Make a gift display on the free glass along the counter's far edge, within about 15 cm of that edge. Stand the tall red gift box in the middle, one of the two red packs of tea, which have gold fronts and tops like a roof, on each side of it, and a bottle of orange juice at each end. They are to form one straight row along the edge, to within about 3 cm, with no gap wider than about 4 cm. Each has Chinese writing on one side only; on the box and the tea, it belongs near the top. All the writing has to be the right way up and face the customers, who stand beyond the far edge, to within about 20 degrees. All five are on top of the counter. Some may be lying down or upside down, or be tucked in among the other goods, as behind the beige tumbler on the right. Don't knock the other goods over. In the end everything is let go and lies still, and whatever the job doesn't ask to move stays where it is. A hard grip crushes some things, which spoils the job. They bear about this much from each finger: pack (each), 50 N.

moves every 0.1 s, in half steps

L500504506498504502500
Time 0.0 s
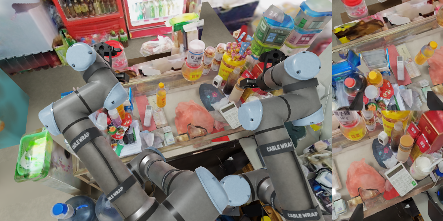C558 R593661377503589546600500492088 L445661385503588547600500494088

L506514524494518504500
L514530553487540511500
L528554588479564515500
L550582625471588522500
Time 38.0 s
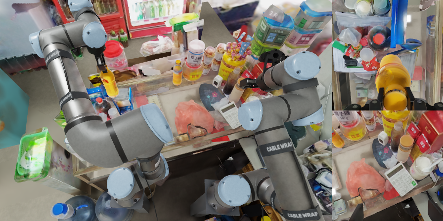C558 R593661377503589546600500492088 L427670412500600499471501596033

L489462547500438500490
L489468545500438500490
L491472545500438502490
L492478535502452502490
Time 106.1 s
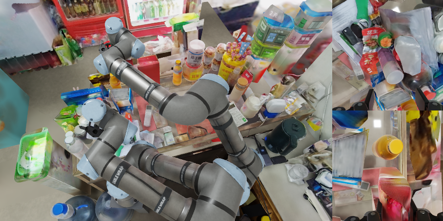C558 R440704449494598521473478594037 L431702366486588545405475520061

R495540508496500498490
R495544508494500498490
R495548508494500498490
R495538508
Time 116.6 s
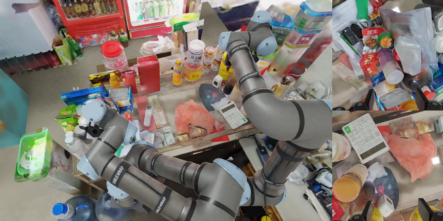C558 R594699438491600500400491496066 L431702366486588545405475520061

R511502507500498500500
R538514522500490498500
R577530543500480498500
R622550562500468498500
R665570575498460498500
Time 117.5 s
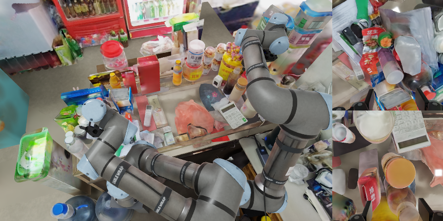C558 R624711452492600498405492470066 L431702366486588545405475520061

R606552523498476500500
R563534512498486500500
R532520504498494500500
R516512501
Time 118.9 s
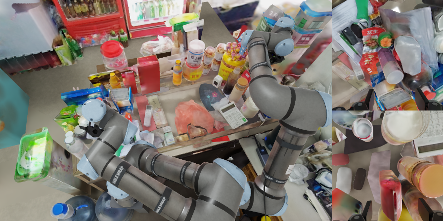C558 R635718454492600496408491462066 L431702366486588545405475520061

R495518516
R495520516
R495522518
R493524518
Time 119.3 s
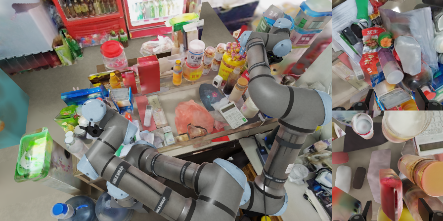C558 R634720456492600496408491462066 L431702366486588545405475520061

R495520516
R495522514
R495522512
R495526510
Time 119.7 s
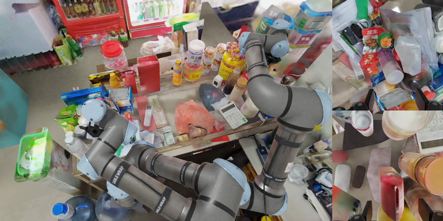C558 R633723458492600496408491461066 L431702366486588545405475520061

R495528510
R495528508
R496530506
R496530504
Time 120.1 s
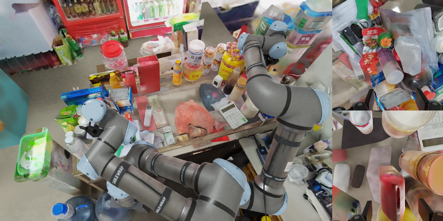C558 R633726459492600496408491461066 L431702366486588545405475520061

R496532502
R498530500
R498530500
R498528500
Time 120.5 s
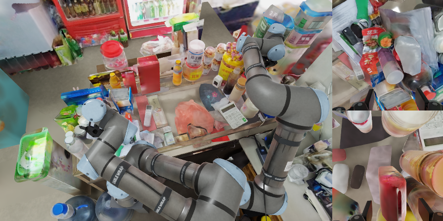C558 R632729459492600496408491461066 L431702366486588545405475520061

R498524500
R498522500
R498520500
R498518500
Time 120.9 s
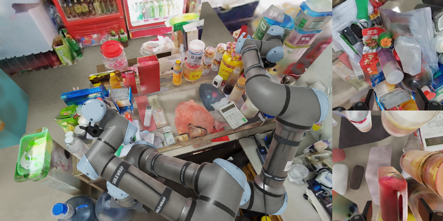C558 R632732458492600496408491461066 L431702366486588545405475520061

R498518502
R498516502
R498514502
R498514500
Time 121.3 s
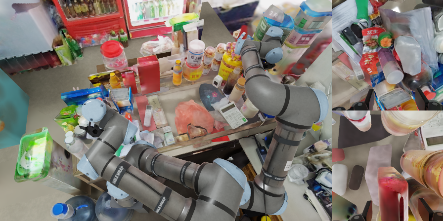C558 R632733459492600496408491461066 L431702366486588545405475520061

R500512500
R500512500
R500510500
R500510500
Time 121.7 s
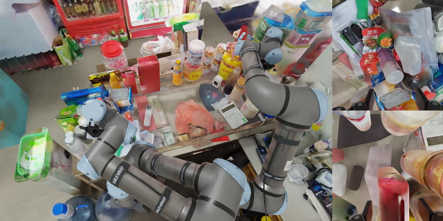C558 R632735459492600496408491461066 L431702366486588545405475520061

R500510500
R500510500
R498510502
R498510502
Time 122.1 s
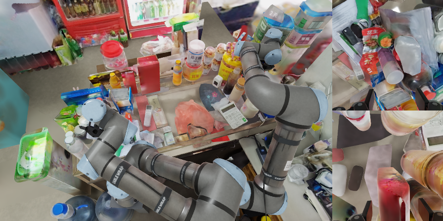C558 R632736458492600496408491461066 L431702366486588545405475520061

R498510502
R498510500
R500508500
R500506500
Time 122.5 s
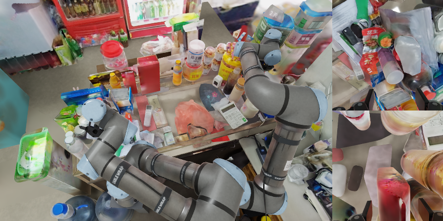C558 R631737459492600496408491461066 L431702366486588545405475520061

R500504500
hold
hold
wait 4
R500500500502500500460
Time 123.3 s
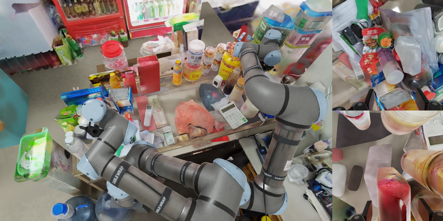C558 R631737459492600496408491461066 L431702366486588545405475520061

R500500500500500500460
R500500500500500500460
hold
R500498500500500500460
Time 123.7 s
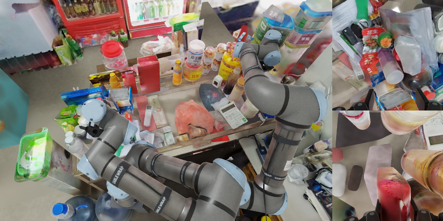C558 R631737459492600496408491461038 L431702366486588545405475520061

R500498500500500500461
R500498500500500500463
R500498500500500500463
R500498500500500500463
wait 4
R508452499
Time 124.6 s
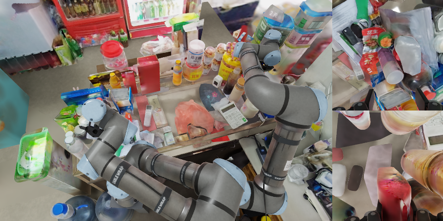C558 R631737459492600496408491461037 L431702366486588545405475520061

R514406501
R518384501
R518378499
R514382497
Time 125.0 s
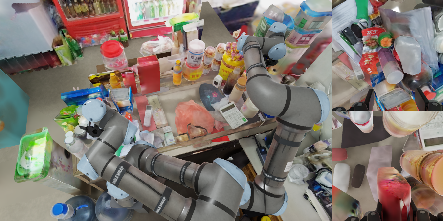C558 R633725459492600496408491461037 L431702366486588545405475520061

R510386495
R505388492
R503390488
R503390482
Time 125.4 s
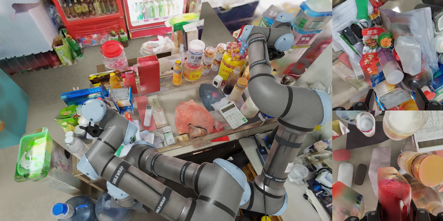C558 R634712458492600496408491461037 L431702366486588545405475520061

R502390476
R504390470
R504390464
R505392456
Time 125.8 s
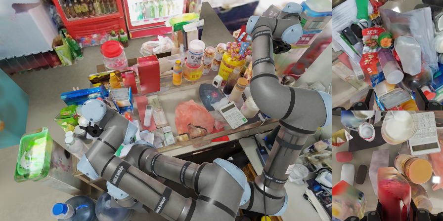C558 R634699455492600496408491461037 L431702366486588545405475520061

R505392452
R504394444
R506394439
R505394431
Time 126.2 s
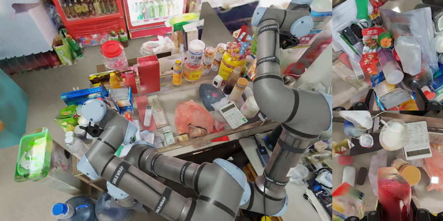C558 R635688449492600496408491461037 L431702366486588545405475520061

R507396425
R507396419
R506396413
R505422431
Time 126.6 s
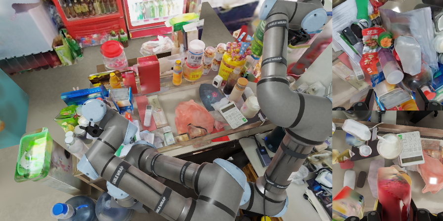C558 R635675440492600496408491461037 L431702366486588545405475520061

R505446452
R502470472
R501486486
R502494494
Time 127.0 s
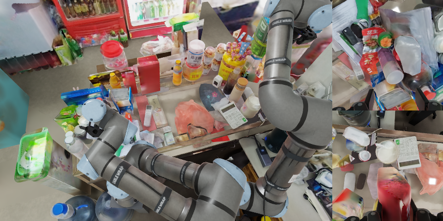C558 R636669435492600496408491461037 L431702366486588545405475520061

R502498496
R502500498
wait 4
R496502502
R490502507500504500490
R479504511500508500490
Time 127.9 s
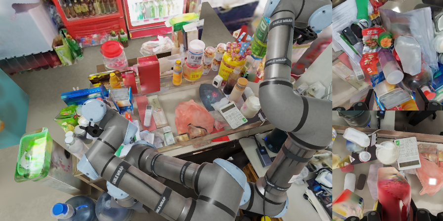C558 R636668434492600496408491462037 L431702366486588545405475520061

R465506520500512498490
R448510528500518498490
R432512535500522498490
R416514540500528496490
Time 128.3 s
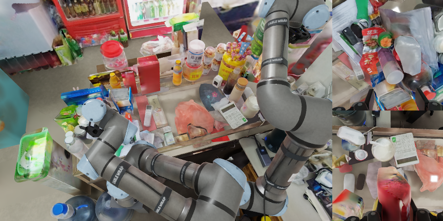C558 R630670437492600496406492468037 L431702366486588545405475520061

R403518545502532496490
R389520548502536496490
R375522550502540496490
R363524551502544496490
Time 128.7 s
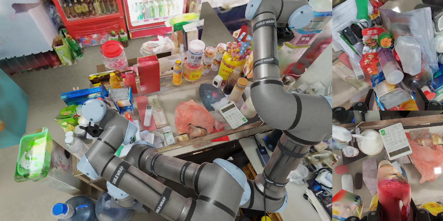C558 R618672442494600497402493482037 L431702366486588545405475520061

R353526550502548496490
R343528547502552496490
R333530543502554498490
R326530540502556498490
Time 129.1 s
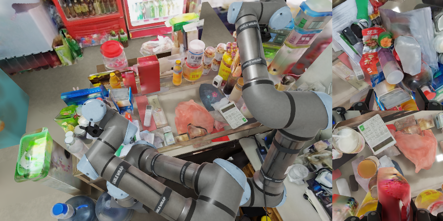C558 R599676448495600499400495503037 L431702366486588545405475520061

R320532534502556498490
R315532528502558498490
R311532523502558498490
R311532515504558500490
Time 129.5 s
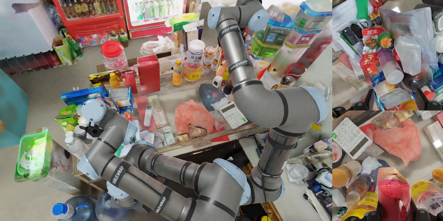C558 R578680452496600500404496526036 L431702366486588545405475520061

R310532509504558500490
R314532500504556502490
R317532494504556502490
R321530488504554502490
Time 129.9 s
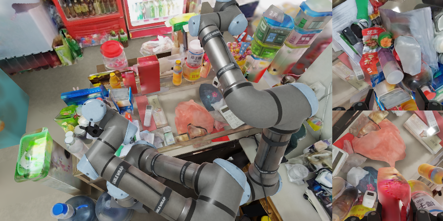C558 R555684452496600503413495548036 L431702366486588545405475520061

R329530483504552504490
R336528479504550504490
R346526476502548504490
R358524475502544504490
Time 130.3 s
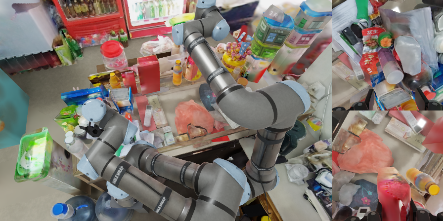C558 R536688450496600505425494566036 L431702366486588545405475520061

R372522474502540504490
R386518474502536504490
R400516475502530504490
R416514478502526504490
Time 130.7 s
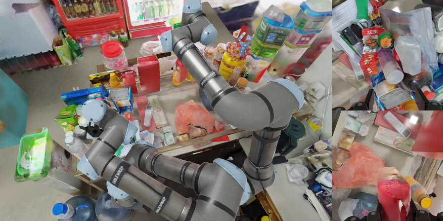C558 R522690446495600506436492576036 L431702366486588545405475520061

R433510482502520502490
R451506487502514502490
R467504492500510502490
R482502495
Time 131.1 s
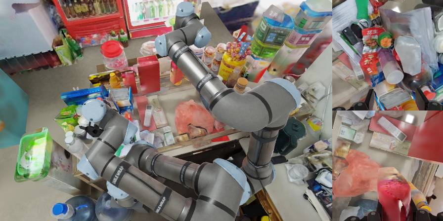C558 R515691445495600507441492581036 L431702366486588545405475520061

R490500499
R494500498
R494500500
R496500500
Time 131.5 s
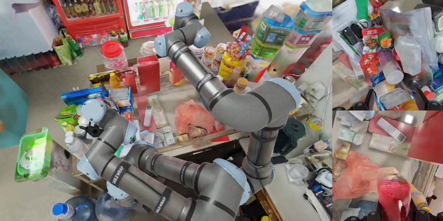C558 R515691444495600507443492581036 L431702366486588545405475520061

hold
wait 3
R491522517500506498490
R471576552500520498490
R448650594500538498490
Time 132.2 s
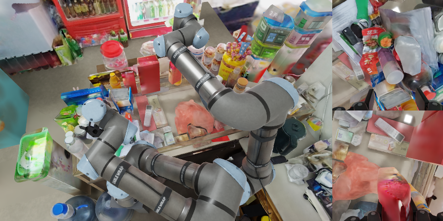C558 R513694447495600507445492583036 L431702366486588545405475520061

R430716625500554500490
R441688606500546500490
R443704602502548500490
R455672581502540500490
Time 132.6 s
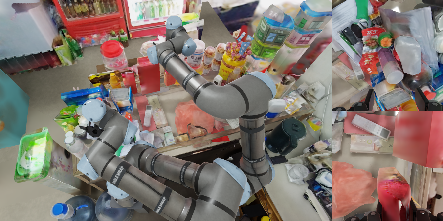C558 R505718460497600508463492592036 L431702366486588545405475520061

R470626556502530500490
R480582535500520500490
R489546519500510500490
R495522510
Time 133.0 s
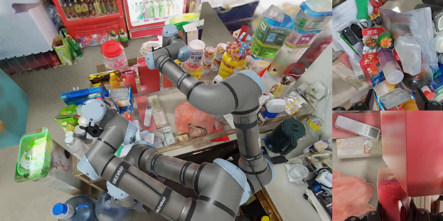C558 R502730465497600508472491596036 L431702366486588545405475520061

R498510506
R500506504
hold
hold
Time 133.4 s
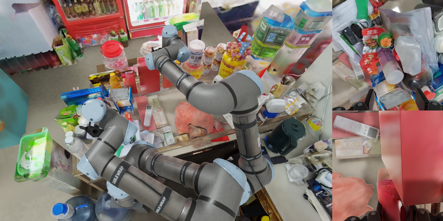C558 R502731466497600508472491596036 L431702366486588545405475520061

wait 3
R497500510
R493500520
R492502529
R490510535
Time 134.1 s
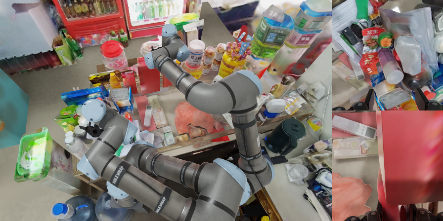C558 R501731468497600509472491596036 L431702366486588545405475520061

R490514537
R492524531
R493532522
R495532514
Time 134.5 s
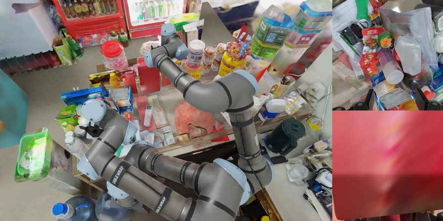C558 R501733472497600508472491596036 L431702366486588545405475520061

R497530508
R496522506
R498516504
R498510502500500500526
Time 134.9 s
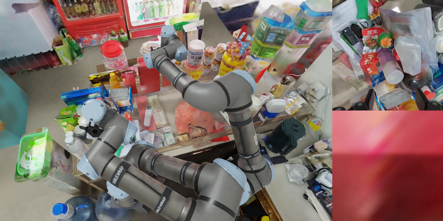C558 R500736473497600508472491596036 L431702366486588545405475520061

R498506500500500500526
R498504500500500500526
R500502500500500500526
R500502498500500500521
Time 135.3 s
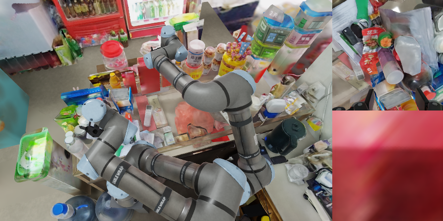C558 R500737473497600509472491596060 L431702366486588545405475520061

R500502498500500500505
hold
hold
hold
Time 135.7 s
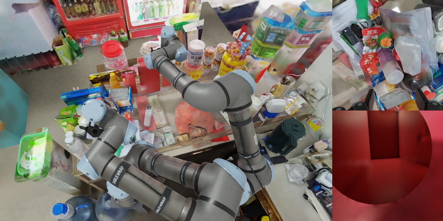C558 R500737473497600508472491596062 L431702366486588545405475520061

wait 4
R502456498
R502418494
R503380490
R503356488
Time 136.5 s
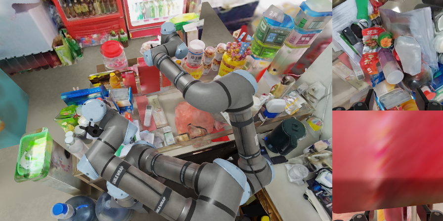C558 R500731472497600509472491596062 L431702366486588545405475520061

R503384490
R503418492
R502452496
R502476498
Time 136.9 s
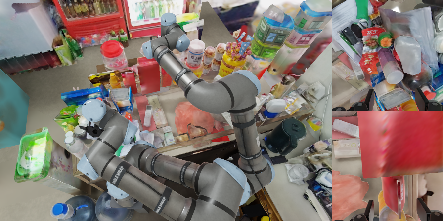C558 R500718471497600509472491596062 L431702366486588545405475520061

R502488498
R500496498
R500498500
hold
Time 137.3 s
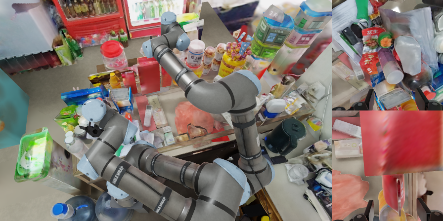C558 R501717471497600509472491596062 L431702366486588545405475520061

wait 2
R506496498
R521476491502494498500
R547446479504486498500
R578406461508478497500
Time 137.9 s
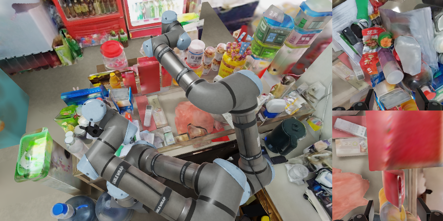C558 R503714470498600509470490595062 L431702366486588545405475520061

R610370443512468497500
R641340418516460497500
R669318392520452495500
R638356411516460495500
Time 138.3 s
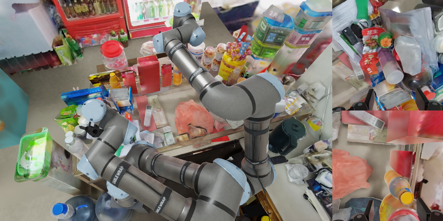C558 R518696462497599514456486589062 L431702366486588545405475520061

R655352389518456493500
R669350366519452491500
R639384388517462491500
R659378359519456489500
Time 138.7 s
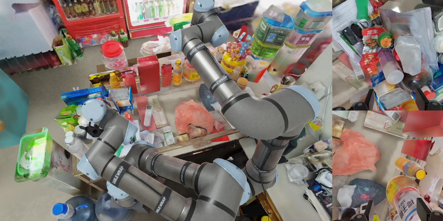C558 R536678448497598521440481578062 L431702366486588545405475520061

R671382334521450485500
R639410362517460487500
R654414337519454485500
R660424317521450481500
